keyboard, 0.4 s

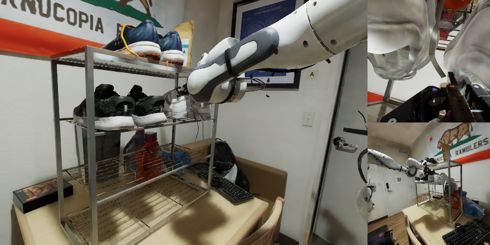R -11 19 802, -45 45 77, -78 22 -58, 9. Camera 541, 1 16 99, 100 -6 0

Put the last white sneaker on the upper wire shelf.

> d1 f3 x9
